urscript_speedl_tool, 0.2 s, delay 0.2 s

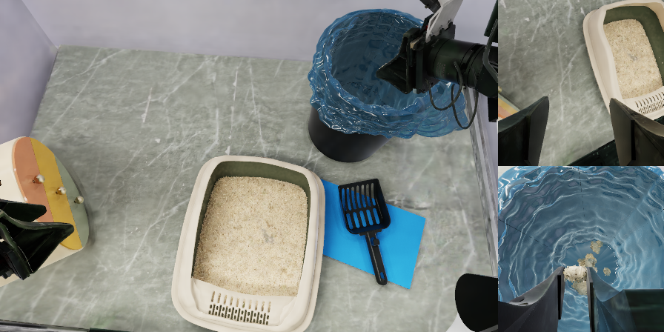R 243 495 365, -54 54 65, 78 5 62, 23. L -279 462 92, 52 50 69, 85 -27 -45, 60. Camera 770, 0 94 34, 100 0 0

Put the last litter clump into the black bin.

speedl(in_tool([-0.005, -0.001, 0.002, 0.00, -0.01, 0.01]), a=5) # right
rq_move(255) # right
speedl(in_tool([0.000, 0.000, 0.000, 0.00, 0.00, 0.00]), a=5) # left
rq_move(78) # left
